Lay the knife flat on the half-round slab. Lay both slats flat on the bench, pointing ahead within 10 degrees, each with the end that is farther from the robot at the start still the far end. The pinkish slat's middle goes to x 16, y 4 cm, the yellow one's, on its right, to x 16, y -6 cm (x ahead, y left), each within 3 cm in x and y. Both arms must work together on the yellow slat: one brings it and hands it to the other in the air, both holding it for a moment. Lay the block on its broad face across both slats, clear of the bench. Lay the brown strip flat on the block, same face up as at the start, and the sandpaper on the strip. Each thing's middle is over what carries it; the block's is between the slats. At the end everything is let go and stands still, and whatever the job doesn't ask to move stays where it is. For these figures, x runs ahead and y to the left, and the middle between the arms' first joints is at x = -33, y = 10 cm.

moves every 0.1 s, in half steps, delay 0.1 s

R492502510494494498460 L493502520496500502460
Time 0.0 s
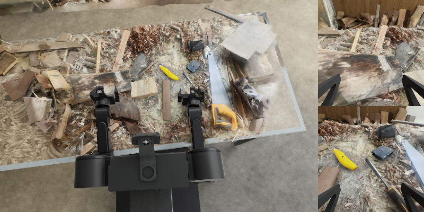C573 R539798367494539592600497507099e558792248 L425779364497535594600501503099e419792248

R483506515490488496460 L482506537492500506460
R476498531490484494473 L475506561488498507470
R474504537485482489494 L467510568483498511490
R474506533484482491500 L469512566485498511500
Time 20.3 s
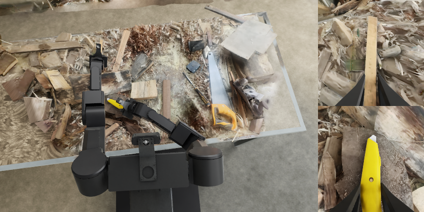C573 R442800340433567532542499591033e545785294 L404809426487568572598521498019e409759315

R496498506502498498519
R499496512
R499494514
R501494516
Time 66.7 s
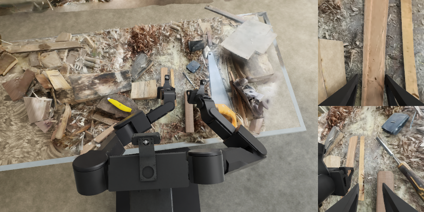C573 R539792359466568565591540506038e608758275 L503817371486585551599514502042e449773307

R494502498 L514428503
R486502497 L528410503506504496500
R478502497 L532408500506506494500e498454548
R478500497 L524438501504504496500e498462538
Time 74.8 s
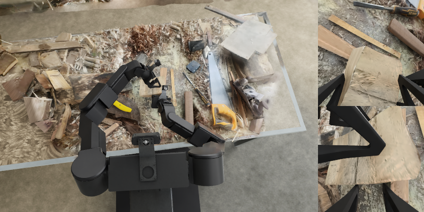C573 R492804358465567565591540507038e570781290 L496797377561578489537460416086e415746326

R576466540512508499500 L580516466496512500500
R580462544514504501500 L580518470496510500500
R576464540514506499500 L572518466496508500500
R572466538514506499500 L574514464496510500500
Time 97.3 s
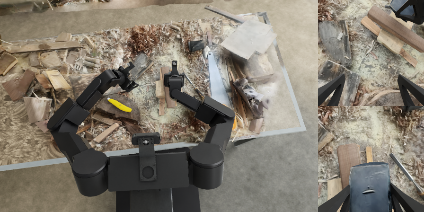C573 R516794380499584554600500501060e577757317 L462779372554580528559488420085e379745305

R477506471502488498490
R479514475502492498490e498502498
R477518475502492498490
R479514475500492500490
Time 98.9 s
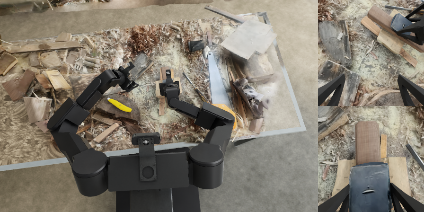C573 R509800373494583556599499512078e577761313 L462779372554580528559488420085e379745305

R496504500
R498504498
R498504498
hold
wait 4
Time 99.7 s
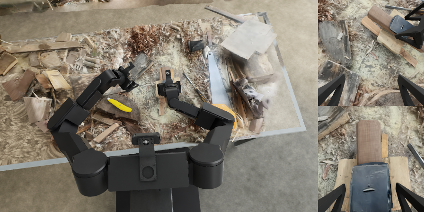C573 R509800372493583556599499513082e577761313 L462779372554580528559488420085e379745305

R500480496
R500458492
R517424489
R532394492508498500500
R558410495508500498500
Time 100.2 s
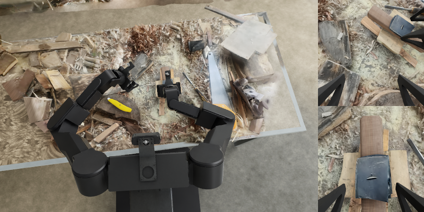C573 R510795368494585552599500513082e578759314 L462779372554580528559488420085e379745305

R552438497508498500500
R546458492
R540462496e542460496
R532468498e536460502
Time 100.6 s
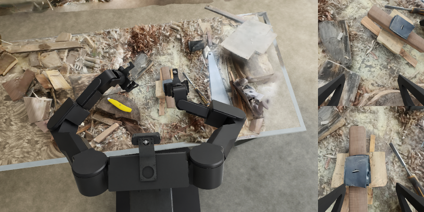C573 R519786366494584553599499513082e587752314 L462779372554580528559488420085e379745305

R528464503508498498500
R520468503
R520474501
R520476501
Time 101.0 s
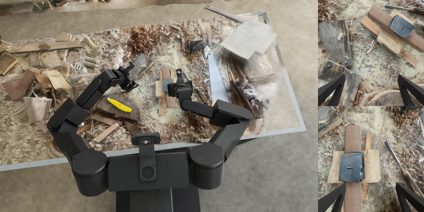C573 R523784365493584554599499514082e592747313 L462779372554580528559488420085e379745305

R520474503e520472501
R522474503e520468503
R522470507506500498500
R514478503
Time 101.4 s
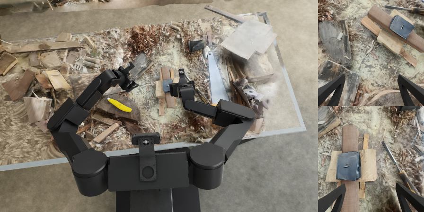C573 R526782364493584554599499513082e595745312 L462779372554580528559488420085e379745305

R506482502
R506484504
R506484506
R506484504
R506484504
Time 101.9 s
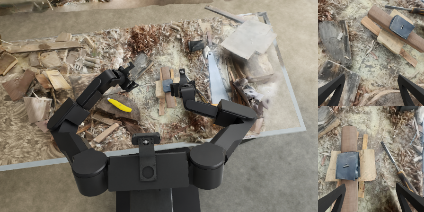C573 R526781364493584554599499514082e596744312 L462779372554580528559488420085e379745305

R506486504
R504494502
R502496500
hold
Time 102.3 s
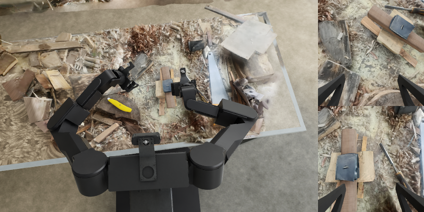C573 R527780365493583555599499514082e596743312 L462779372554580528559488420085e379745305

hold
hold
hold
hold
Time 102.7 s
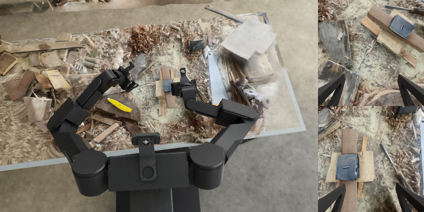C573 R527780365493583555599499514082e596743312 L462779372554580528559488420085e379745305

hold
hold
hold
hold
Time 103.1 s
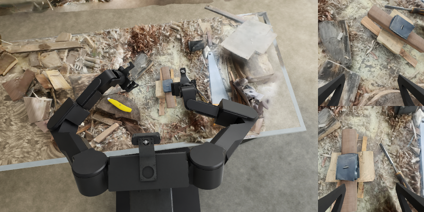C573 R527780365493583555599499514082e596743312 L462779372554580528559488420085e379745305

hold
hold
hold
hold
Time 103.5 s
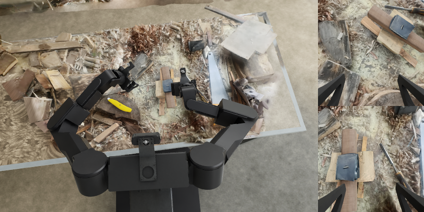C573 R527780365493583555599499514082e596743312 L462779372554580528559488420085e379745305

done
